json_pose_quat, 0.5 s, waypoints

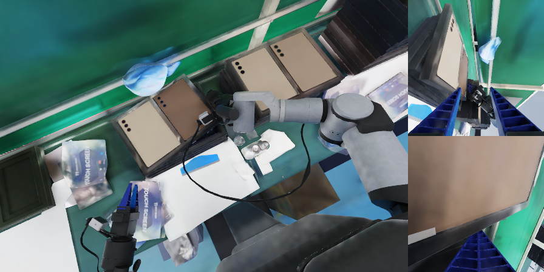R 557 -79 115, 55 19 -81, 77 27 58, 0. L 334 317 237, 89 -43 -14, 12 -6 99, 49. Camera 267 81 866, 19 -9 -98, -42 -91 0
{"right": {"position": [0.557, -0.079, 0.115], "rotation": [0.178, 0.549, 0.778, 0.248], "gripper": 0.000}, "left": {"position": [0.334, 0.317, 0.237], "rotation": [0.555, 0.639, 0.400, 0.350], "gripper": 0.049}}

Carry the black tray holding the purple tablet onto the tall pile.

{"right": {"position": [0.535, -0.041, 0.117], "rotation": [0.176, 0.569, 0.764, 0.250]}, "left": {"gripper": 0.050}}
